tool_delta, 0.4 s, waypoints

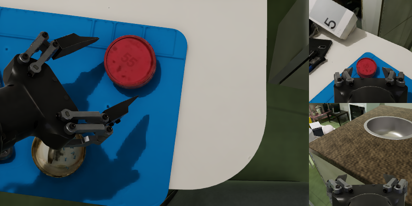R 632 479 117, -30 59 75, 93 0 38, 90. L -48 669 122, 60 68 41, 57 0 -82, 73. Camera 715, -1 99 13, 100 1 0

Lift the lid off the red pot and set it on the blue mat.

L502498524500500500495
